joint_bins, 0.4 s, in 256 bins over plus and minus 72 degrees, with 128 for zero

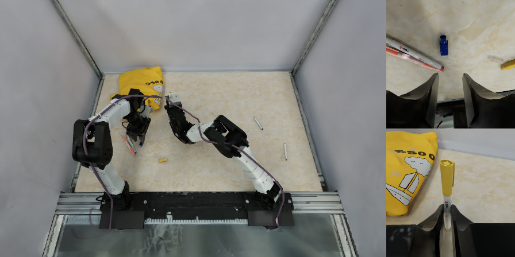R joints 51 140 86 51 39 -1, 475 108 84, 98 20 -6, 20 -98 4, 9. L joints -8 101 71 -59 2 8, 279 262 67, -1 -4 -100, -28 -96 4, 32. Camera -164 -20 961, 48 3 -87, 0 -100 -3

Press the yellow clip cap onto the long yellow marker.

128 128 129 128 128 128 0 127 128 128 128 128 127 91
